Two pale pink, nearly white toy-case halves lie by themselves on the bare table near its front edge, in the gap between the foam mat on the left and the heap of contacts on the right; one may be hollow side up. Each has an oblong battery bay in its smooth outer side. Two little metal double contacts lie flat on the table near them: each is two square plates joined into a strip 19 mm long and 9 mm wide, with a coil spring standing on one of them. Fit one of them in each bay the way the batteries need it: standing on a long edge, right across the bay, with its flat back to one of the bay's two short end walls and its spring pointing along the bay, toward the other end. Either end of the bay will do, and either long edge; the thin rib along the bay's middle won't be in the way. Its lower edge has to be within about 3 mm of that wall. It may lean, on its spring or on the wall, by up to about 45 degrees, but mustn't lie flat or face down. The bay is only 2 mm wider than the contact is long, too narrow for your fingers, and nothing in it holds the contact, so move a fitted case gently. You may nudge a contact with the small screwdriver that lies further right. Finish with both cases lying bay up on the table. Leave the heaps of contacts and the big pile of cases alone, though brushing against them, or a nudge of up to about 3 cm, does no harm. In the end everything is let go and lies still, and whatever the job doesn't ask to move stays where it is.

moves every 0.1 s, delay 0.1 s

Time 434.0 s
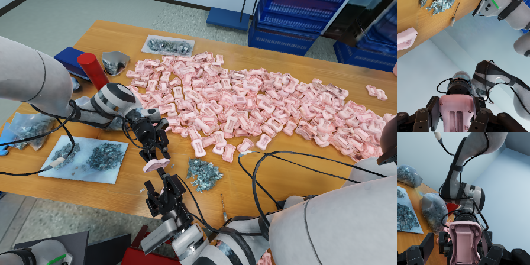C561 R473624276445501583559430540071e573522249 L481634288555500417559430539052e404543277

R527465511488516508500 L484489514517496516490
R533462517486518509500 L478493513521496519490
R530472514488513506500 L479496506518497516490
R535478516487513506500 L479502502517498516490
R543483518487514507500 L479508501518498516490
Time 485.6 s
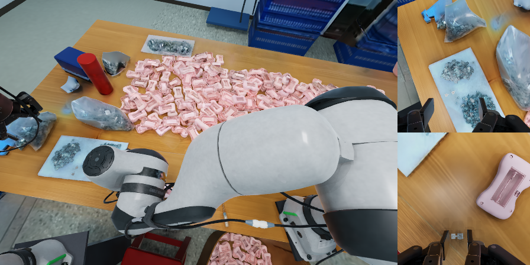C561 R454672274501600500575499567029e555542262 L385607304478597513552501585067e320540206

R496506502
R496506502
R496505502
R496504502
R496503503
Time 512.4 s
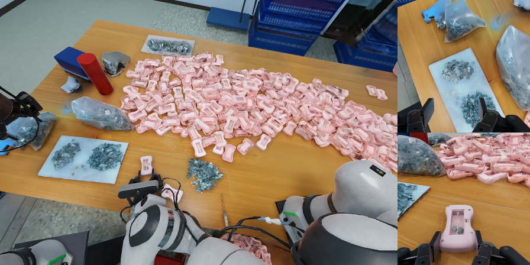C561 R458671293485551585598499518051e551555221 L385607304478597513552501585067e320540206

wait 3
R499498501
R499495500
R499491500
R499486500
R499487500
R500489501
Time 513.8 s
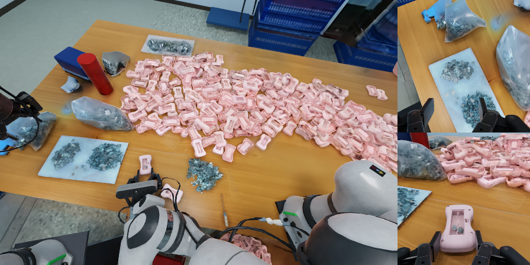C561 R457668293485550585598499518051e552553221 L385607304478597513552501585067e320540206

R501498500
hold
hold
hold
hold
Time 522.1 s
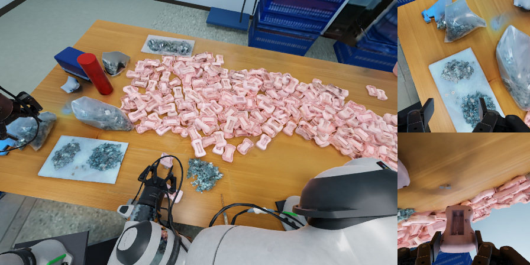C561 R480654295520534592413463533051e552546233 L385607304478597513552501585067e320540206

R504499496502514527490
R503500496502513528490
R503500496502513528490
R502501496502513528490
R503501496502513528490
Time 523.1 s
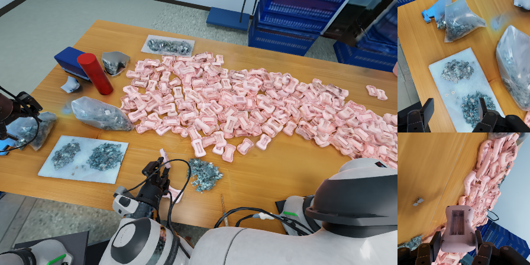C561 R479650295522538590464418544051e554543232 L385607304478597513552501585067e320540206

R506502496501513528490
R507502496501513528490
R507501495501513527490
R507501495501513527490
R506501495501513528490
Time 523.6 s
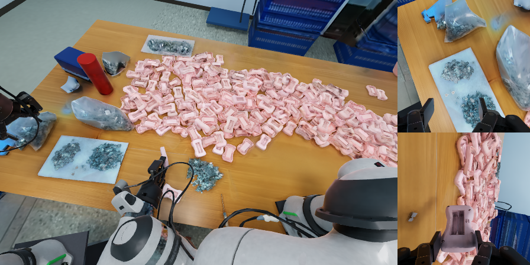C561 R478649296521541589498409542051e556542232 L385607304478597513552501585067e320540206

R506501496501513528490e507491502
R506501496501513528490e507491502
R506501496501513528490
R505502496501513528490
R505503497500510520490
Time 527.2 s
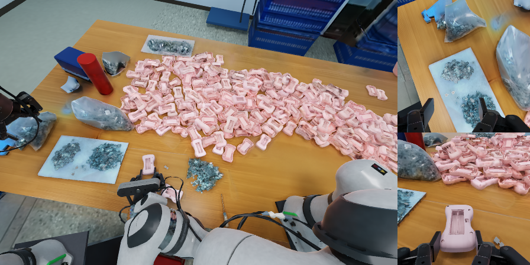C561 R461664292487554583599499516051e554546227 L385607304478597513552501585067e320540206

R486512504504497501490
R486513504504497501490
R486514503504497500490
R485512503504497500490
R485512503504497500490
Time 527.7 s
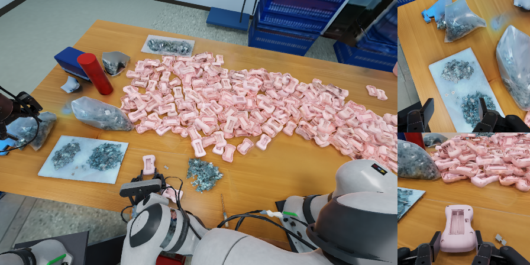C561 R461667292487553584599500516051e553548226 L385607304478597513552501585067e320540206

R485512503503497500490
R486511503503497500490
R486511503503497500490
R486509503503498501490
R486508503503498501490
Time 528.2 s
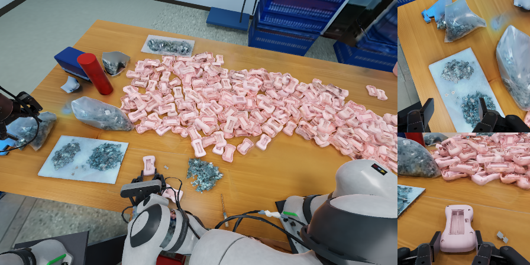C561 R461669292487552584599500516051e552549226 L385607304478597513552501585067e320540206

R486507503503497500490
R487507503503497500490
R487507503503497500490
R489507503502498500490
R492505504
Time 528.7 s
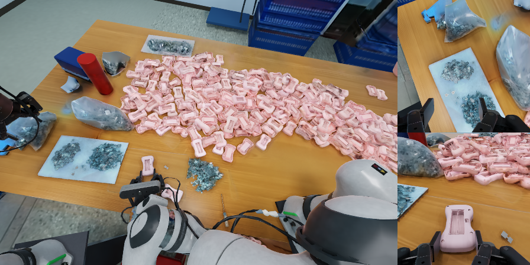C561 R459670292485551585598500518051e552550226 L385607304478597513552501585067e320540206

R495502503
R498499502
R501498500
R503498499
R503498499
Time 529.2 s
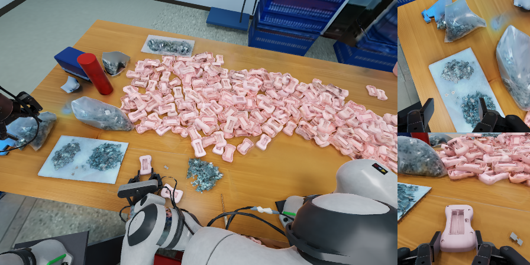C561 R457671293484550585598500518051e550553226 L385607304478597513552501585067e320540206

R503498499
R502498499
R502498499
R502498499
R502498499
R502498499
R502498499500500500514
R502498499500500500513
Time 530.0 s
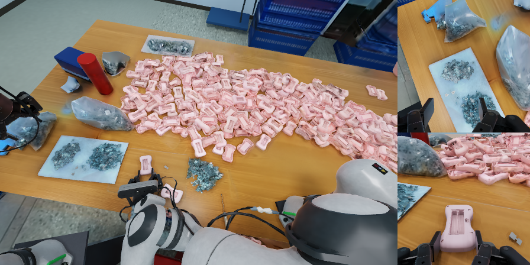C561 R457671293484550585598500518051e550553226 L385607304478597513552501585067e320540206

R502498499500500500513
R502498499500500500509
R502499500
R503500500
R503500500
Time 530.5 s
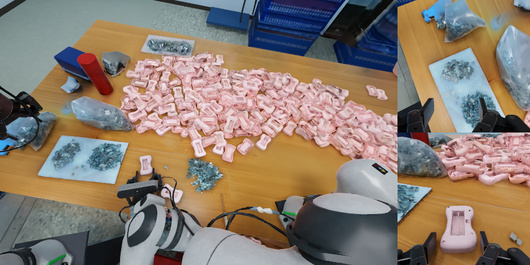C561 R457670293484550585598500518064e550553226 L385607304478597513552501585067e320540206

R503500500
hold
hold
hold
R499493501
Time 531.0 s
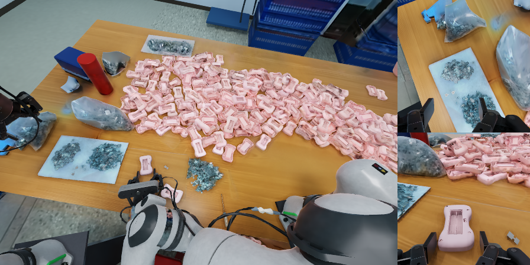C561 R458671293484550585598500518064e551552226 L385607304478597513552501585067e320540206

R499487501
R499473501
R500460501
R501467500
R502478500
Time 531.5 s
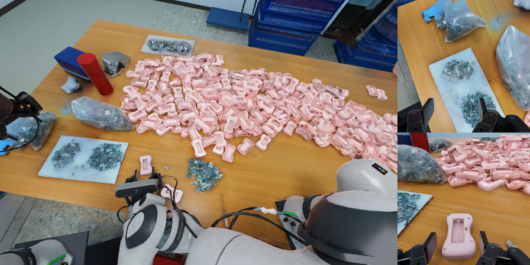C561 R457663293484550585598502518064e552549227 L385607304478597513552501585067e320540206

R503491500
R502499501501499497500
R500502502
R498501501
R496500501
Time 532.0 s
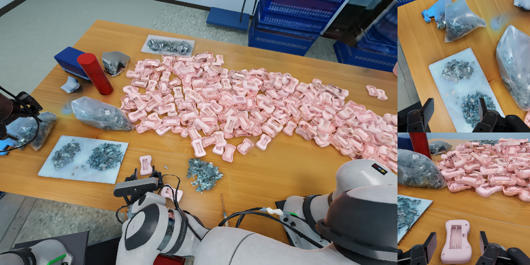C561 R458659293484550585598500518064e555544227 L385607304478597513552501585067e320540206

R496500501
R496501500
R497501500
R497501500
R497501500
R496501500
R496501500
R497501500
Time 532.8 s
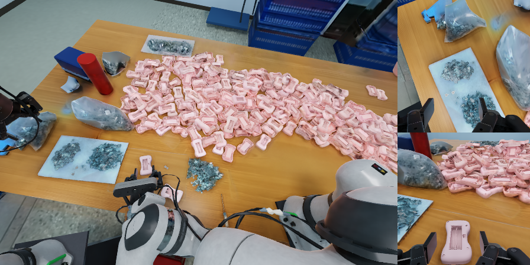C561 R458659293484550585598499519064e555545227 L385607304478597513552501585067e320540206

hold
hold
hold
hold
hold
R502491500496499498460
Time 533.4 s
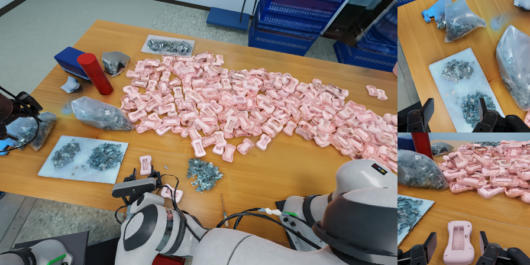C561 R457659293484549585598499519064e555545227 L385607304478597513552501585067e320540206

R504482500494498497460
R506476501489495493460
R510472501485493491473
R517476502480491488488
R523480501477490487500
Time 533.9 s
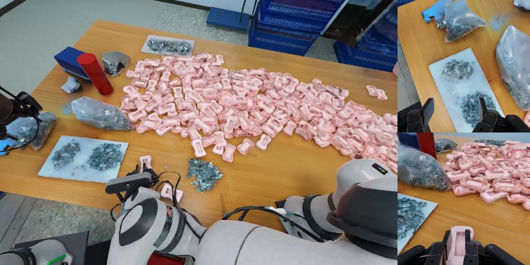C561 R455654294484555582597494523022e557541230 L385607304478597513552501585067e320540206

R526489499475489486500
R527494497474488485500
R527499495475487486500
R525501494475487486500
R524503494476487487500
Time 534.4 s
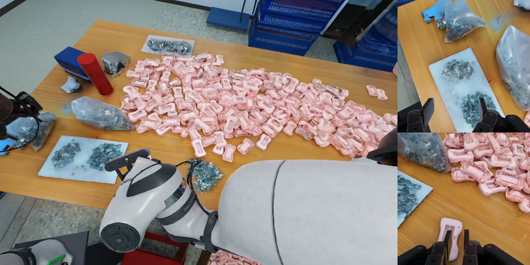C561 R462651297489580558590483540020e564530245 L385607304478597513552501585067e320540206

R522503494477487487500
R521503495477487488500
R521503495477487488500
R521504496478487487500
R519503497479487487500
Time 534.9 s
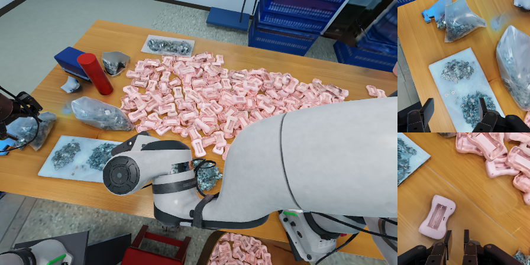C561 R467656297498594534581482556020e567527255 L385607304478597513552501585067e320540206

R515503497479487487500
R511504498479488487500
R508508499479488487500
R505511500479488487500
R499510500485491491500
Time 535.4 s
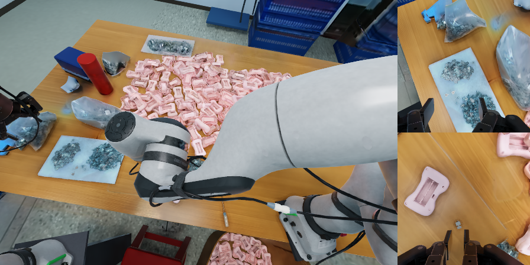C561 R475658297513599508568486572020e566529263 L385607304478597513552501585067e320540206

R497510499485492491500
R497509498485492491500
R497506497487493492500
R495505499487493493500
R496505500486493492500
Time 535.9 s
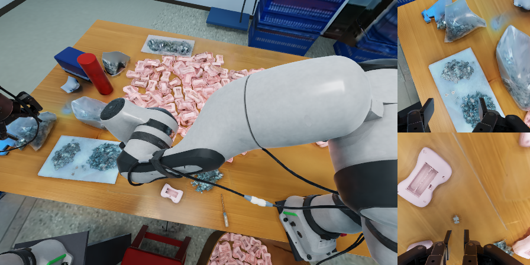C561 R478663297527596491557492582020e560538270 L385607304478597513552501585067e320540206

R495503500489495495500
R493502501490496496500
R494502500491497496500
R495500499492497496500
R494500499493497497500
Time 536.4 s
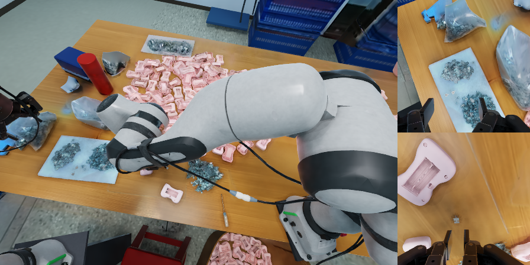C561 R478665297535592483552496585020e556545274 L385607304478597513552501585067e320540206

R494499500494498499500
R494497500496500500500
R495496500497500500500
R496495500
R497494499
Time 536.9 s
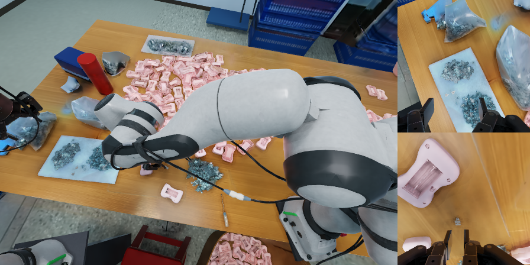C561 R477667297537591480550499587020e554549276 L385607304478597513552501585067e320540206

R498496500
R499498501
hold
hold
hold
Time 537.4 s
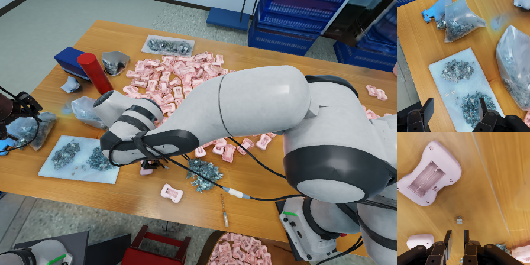C561 R477665297537590478550501586020e554549277 L385607304478597513552501585067e320540206

hold
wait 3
R500506501501499500500
R501511501501498500500
R501515501501497500500
R500514502501497501500
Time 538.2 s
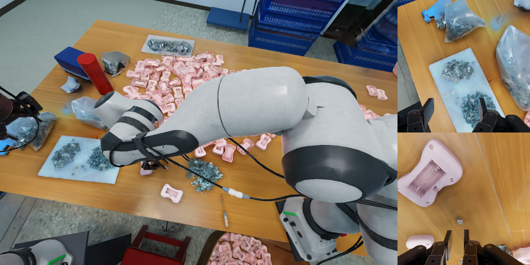C561 R477667296538590477549501587020e554550277 L385607304478597513552501585067e320540206

R498513503502497501500
R498512503502498501500
R498509503502498501500
R498509503502498501500
R497508504502498501500
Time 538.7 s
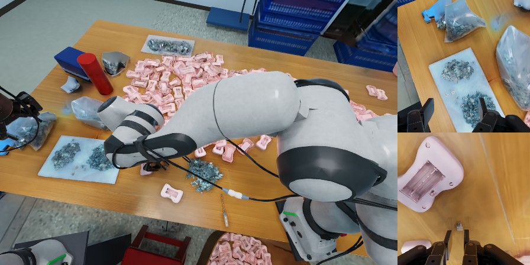C561 R478670296538590477549502587020e553552278 L385607304478597513552501585067e320540206

R497508504503498501500
R497507504503499501500
R497507504503499501500
R498506504503499501500
R498505504503499501500
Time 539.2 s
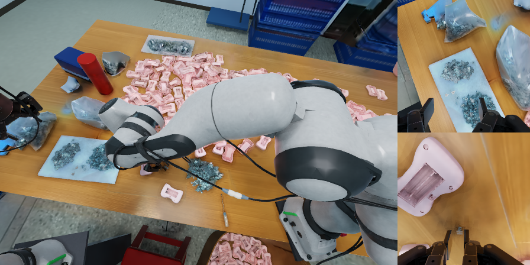C561 R477672296538590477548502588020e553553278 L385607304478597513552501585067e320540206

R498504504503499501500
R498503504503499501500
R498503504503499501500
R499502502
hold
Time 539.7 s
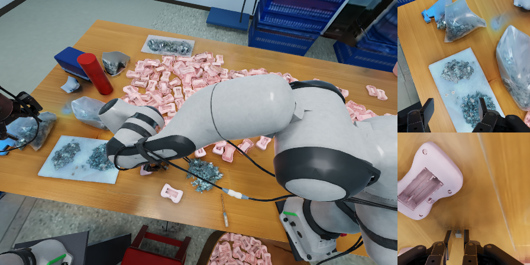C561 R477673297537590479547501588020e552553278 L385607304478597513552501585067e320540206

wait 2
R502500500
R502500500
R502500500
R502500500
R502500500
R502500500
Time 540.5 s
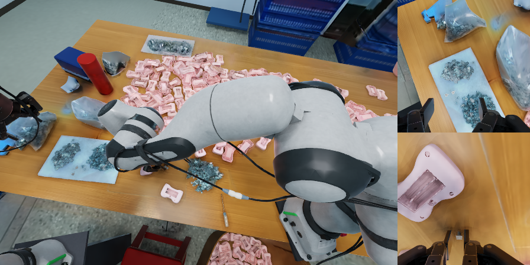C561 R476673296537591480547501588020e552553277 L385607304478597513552501585067e320540206

hold
hold
hold
hold
R501498500500500500486
R501498500500500500486
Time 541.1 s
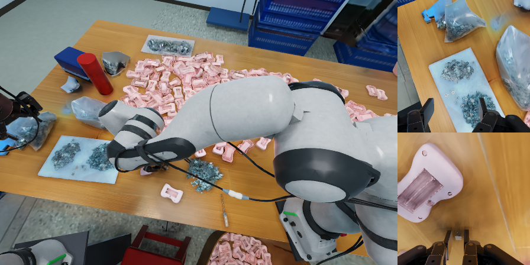C561 R477674296537591480548500588020e552553277 L385607304478597513552501585067e320540206

R501498500500500500486
hold
hold
hold
hold
hold
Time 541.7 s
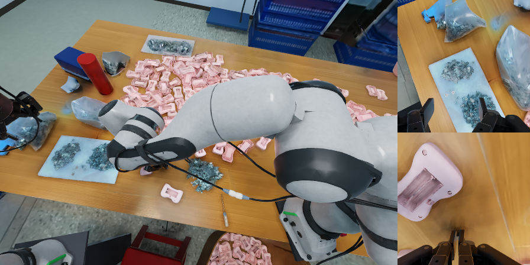C561 R477673297537591480548500588008e552553277 L385607304478597513552501585067e320540206

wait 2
R499496500
R499492500
R499484500
R500477500
R502480499
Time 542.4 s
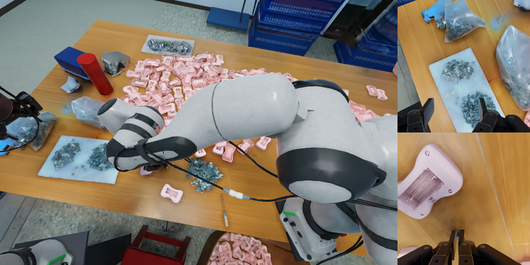C561 R476671297536591480547500588008e553551277 L385607304478597513552501585067e320540206

R503486498
R503494498
R503499498
R503500498
R502500498
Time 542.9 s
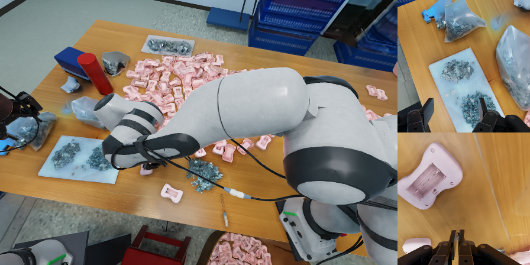C561 R477667297537591480547500588008e554549277 L385607304478597513552501585067e320540206

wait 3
R498500500
R498500500
R498500500
R498500500
R498500500
R498500500
R495494498502501501500
R493487496504503503500
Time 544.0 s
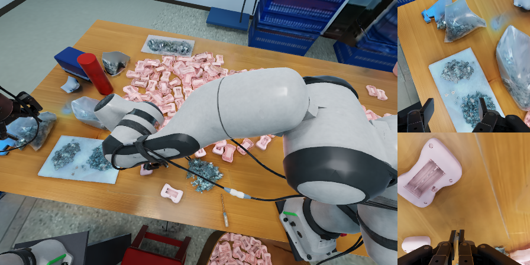C561 R477667297537591480547500588008e554549276 L385607304478597513552501585067e320540206

R489484494509505505500
R487483492513507507500
R489486490517509508500
R493490490521509509500
R496495491523510509500
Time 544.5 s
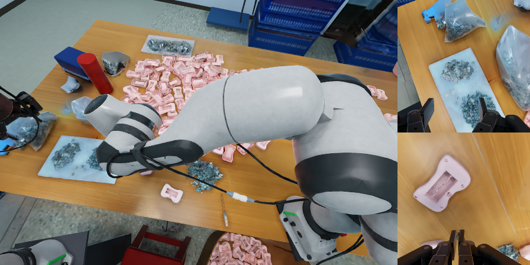C561 R470662293528595489558492581008e556544272 L385607304478597513552501585067e320540206

R498498492523510509500
R498499493523511510500
R497499494523511510500
R497498495523511510500
R496496494523510510500
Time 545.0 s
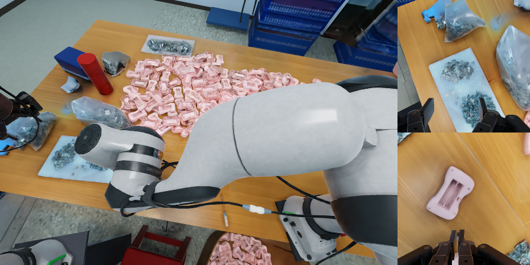C561 R466662290519598510570480568008e557538263 L385607304478597513552501585067e320540206

R494496494523510511500
R493495493523510511500
R493496493522510511500
R492496493522510511500
R490497494522510511500
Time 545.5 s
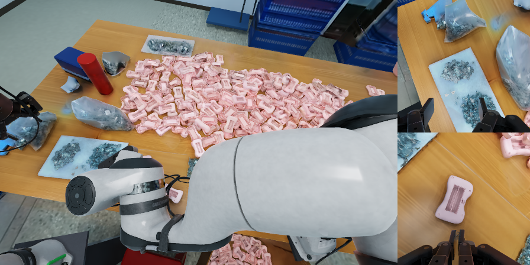C561 R461661285511592538584471546008e557537250 L385607304478597513552501585067e320540206

R488500494522510511500
R487503495522510510500
R485504496522510510500
R482503496523511510500
R479502496524510510500
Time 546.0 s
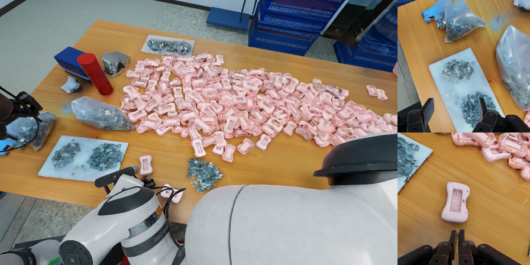C561 R459661282507582557593473527008e555541240 L385607304478597513552501585067e320540206

R477502496524510510500
R476503496525510510500
R476504497525510510500
R475505497525510510500
R475507497525510510500
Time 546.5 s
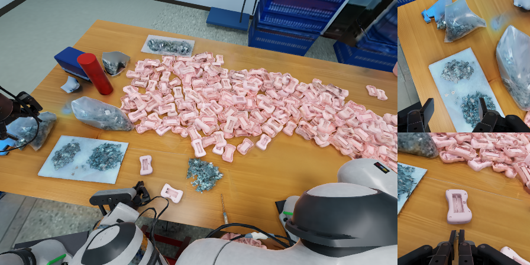C561 R456662278511565575598480503008e550553228 L385607304478597513552501585067e320540206

R475508497525509510500
R476509498523508509500
R478510498521507509500
R481509499517505507500
R484508500514504506500
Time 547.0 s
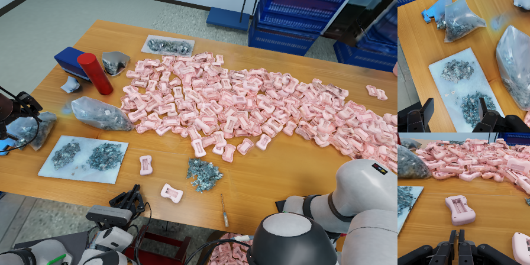C561 R452665276517545588599492485008e544574222 L385607304478597513552501585067e320540206

R486506500511502505500
R489504500508501504500
R491505500505500502500
R492507500503500501500
R493507501
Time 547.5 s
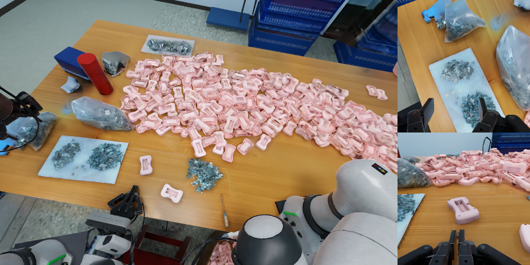C561 R450668276519535592598499481008e543588221 L385607304478597513552501585067e320540206

R494507502
R495507502
R495506503
R496504502
R496503502
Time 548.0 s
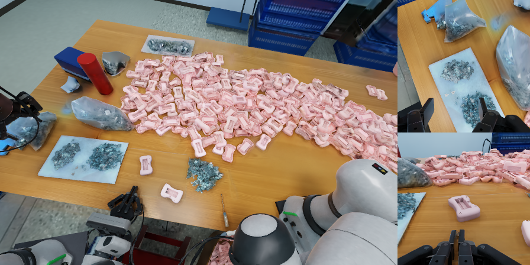C561 R450669275519534592598499481008e543592222 L385607304478597513552501585067e320540206

R496503502
R496503502
R496503502
R497502502
R498502502
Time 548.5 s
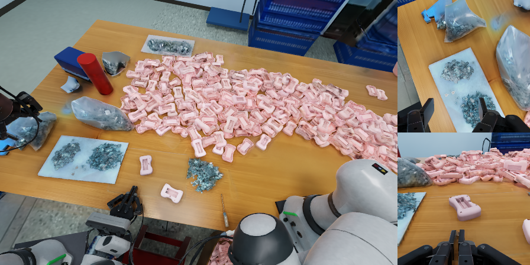C561 R449670276519534592598500480008e543593222 L385607304478597513552501585067e320540206

hold
hold
hold
hold
hold
